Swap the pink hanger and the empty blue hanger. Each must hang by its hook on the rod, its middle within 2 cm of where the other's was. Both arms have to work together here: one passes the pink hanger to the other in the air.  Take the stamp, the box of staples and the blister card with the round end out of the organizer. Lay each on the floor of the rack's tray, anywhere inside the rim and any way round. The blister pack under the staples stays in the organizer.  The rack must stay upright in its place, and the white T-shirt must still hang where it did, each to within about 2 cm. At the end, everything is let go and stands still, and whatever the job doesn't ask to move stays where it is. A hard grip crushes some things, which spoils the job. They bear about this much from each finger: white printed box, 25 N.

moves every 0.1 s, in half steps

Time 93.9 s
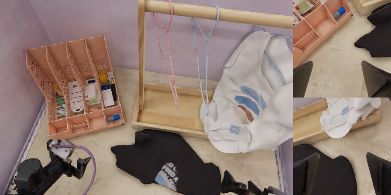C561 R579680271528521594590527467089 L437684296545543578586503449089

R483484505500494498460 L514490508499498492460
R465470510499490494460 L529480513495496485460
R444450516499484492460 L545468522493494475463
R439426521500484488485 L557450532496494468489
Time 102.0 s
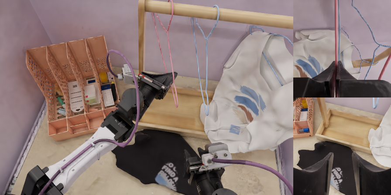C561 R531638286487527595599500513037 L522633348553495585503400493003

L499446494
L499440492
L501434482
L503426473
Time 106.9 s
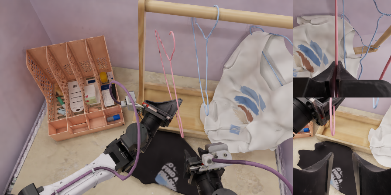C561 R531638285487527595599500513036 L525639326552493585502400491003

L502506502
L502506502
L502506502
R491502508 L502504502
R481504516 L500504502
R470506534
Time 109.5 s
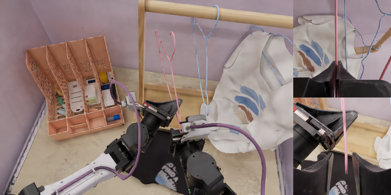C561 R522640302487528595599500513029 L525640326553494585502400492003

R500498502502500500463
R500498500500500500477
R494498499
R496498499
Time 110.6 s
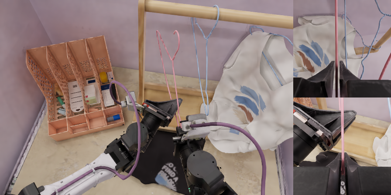C561 R523639303487528595599499513004 L525640326552494585502400492023

L502500498500500500531
R504504499
R504504499
R504504499
R504504499
R504504501 L491502483
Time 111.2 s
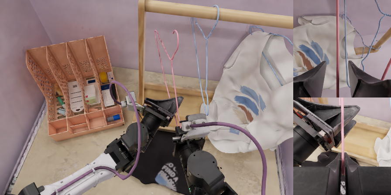C561 R522639303487528595599500514004 L525640326552494585502400492040

R506504501 L482502469
R504504499 L467500443
R504504499 L452476428
L458466441505500495500
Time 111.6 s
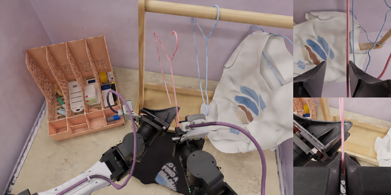C561 R522640302486529595599500514004 L522645320553497585505400494040

R504500501 L465466452505498495500
L467474463505498495500
R502528500 L473484473
R502550498 L481480483
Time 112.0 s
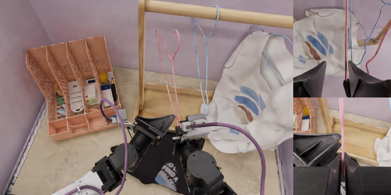C561 R522641303487528595599500513004 L518644312554497584504400494040

R502576498 L489472494506498497500
R501582496 L491476498
R502564498 L491478498
R500558500507500505497 L491478498
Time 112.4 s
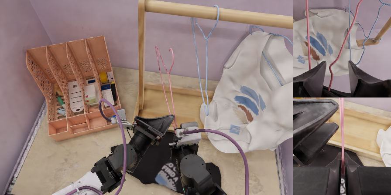C561 R523657302488532594599498513004 L517644312554496584503400493040

R498554502509500506497 L493478497
R498554500509500506497 L493482497
R498562500509498504497 L498490498
R498562500509498504497 L500496500
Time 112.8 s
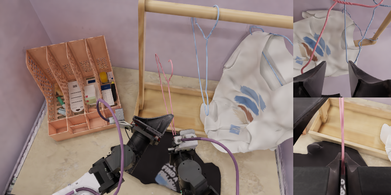C561 R523669302488531594599499513004 L516641312553494585503400491040

R500562502507498505497
R502568502507498505497 L512496508498504500500
R506574501505498503497 L523494516498510498500
R510576498 L530490521498512498500
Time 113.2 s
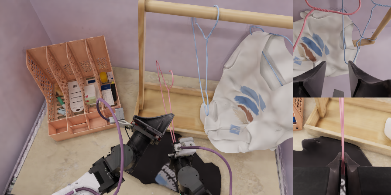C561 R525681300488529595599499512004 L517639312554492584501401490040

R516576497 L549494534494520501500
R518574497505498503497 L559506546491526506500
R517566495505496503497 L560512550489526506500
R511554496505496503497 L561516546487528506500
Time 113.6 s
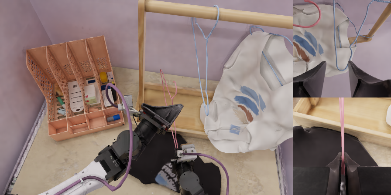C561 R529694299490530595599499511004 L524634318561491579500401489040

R506534499507494503497 L558520536487528506500
R500522502507494503497 L554520531487528506500
R500520502504494501497 L544522528487524506500
R500518500502494500497 L535526524489520506500
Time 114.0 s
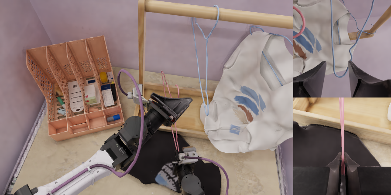C561 R530698298489527596599501511004 L531632322569493572500400490040

R500514500 L528526521489516504500
R500510498500494498497 L524526522489514504500
R500510498498494498497 L522524522489512504500
R500514498497494496497 L521520525491512504500
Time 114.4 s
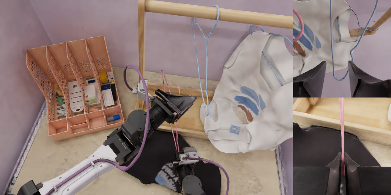C561 R530698299489526596599502511004 L534632323573494568500400491040

R499516496495494497497 L521520525491510504500
R499514496495496497497 L521522525490510502500
R499510496497496496497 L516526521488508502500
R500506498 L510528519489506504500
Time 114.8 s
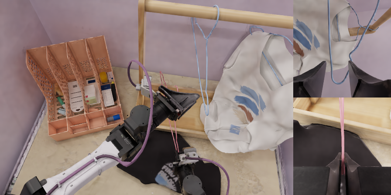C561 R529699298487527595599502513004 L536632324575495566500400492040

R502506500 L505526515491504504500
L503522516490502502500
L503522516492502501500
L503520516492502501500
